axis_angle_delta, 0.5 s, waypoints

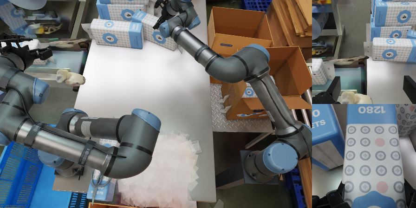R 838 57 451, 24 49 -84, 89 -45 0, 74. L 375 526 748, 85 -1 -52, -2 -100 -1, 88. Camera -201 27 1415, 44 2 -90, 3 -100 -1

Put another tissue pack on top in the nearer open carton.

right position: -0.1 0.0 2.6; gripper: 3.4
